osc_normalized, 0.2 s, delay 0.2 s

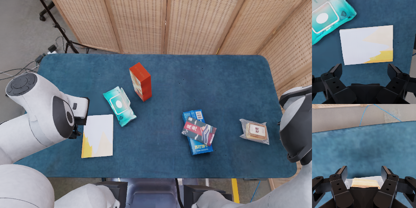R 343 -592 73, -1 0 -100, -100 9 1, 64. L 311 320 197, 0 0 -100, -100 -4 0, 85. Camera 137 11 862, 38 1 -93, 4 -100 1

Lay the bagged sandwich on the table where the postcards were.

[0.006, 0.014, -0.129, 0.000, 0.000, 0.000, -0.52, 0.000, 0.000, 0.000, 0.000, 0.000, 0.000, -1.00]
